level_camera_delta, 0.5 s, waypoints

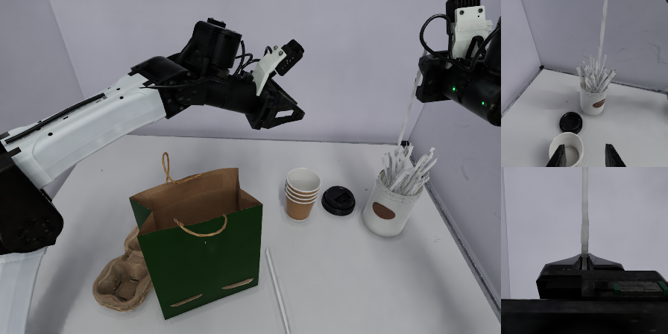R 309 213 525, -5 15 99, -99 12 -7, 4. L 90 304 514, 90 36 24, 26 0 -97, 31. Camera 676, 2 66 75, 100 -3 0

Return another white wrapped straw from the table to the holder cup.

R508571514497501501499 L500500500500500500501
